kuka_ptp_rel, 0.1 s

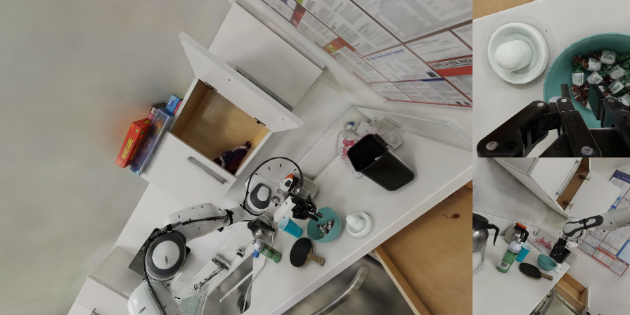R joints 13 25 -17 -108 -3 131 -14, 626 -60 122, -4 -18 -98, -23 96 -16, 25. Camera 106 -659 637, 66 74 -9, 38 -43 -82

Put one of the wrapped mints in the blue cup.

PTP_REL {A1 -0.16, A2 0.28, A3 0.15, A4 -0.03, A5 0.01, A6 0.34, A7 0.02}
GRIP(25.5)
